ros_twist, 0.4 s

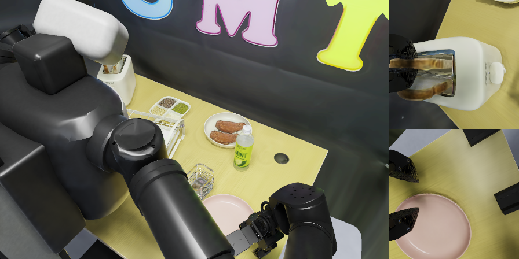R 181 -405 88, 10 22 -97, 44 87 24, 45. L 589 493 203, 39 24 -89, -51 86 1, 12. Camera -232 -490 924, 60 40 -69, 55 -84 0

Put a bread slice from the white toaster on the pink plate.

right_twist: {linear: {x: 0.000, y: 0.000, z: 0.000}, angular: {x: 0.00, y: 0.00, z: 0.00}}
right_gripper: {position: 0.046}
left_twist: {linear: {x: 0.001, y: 0.001, z: 0.171}, angular: {x: 0.00, y: 0.00, z: 0.00}}
left_gripper: {position: 0.000}
